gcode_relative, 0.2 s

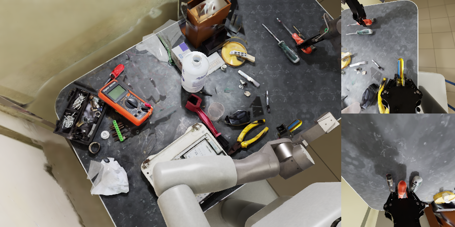R 452 -511 35, 29 1 -96, -3 100 0, 26. L 209 -236 60, 19 -54 -82, -98 -11 -15, 22. Camera 261 194 985, 23 -13 -97, -53 -85 -1

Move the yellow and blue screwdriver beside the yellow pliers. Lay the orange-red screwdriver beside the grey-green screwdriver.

T1 G91 G1 X-0.5 Y0.4 Z-6.1 A0.0 B0.0 C0.0 S7.3
T2 G91 G1 X0.7 Y0.4 Z-9.9 A0.0 B-0.3 C-0.1 S3.5
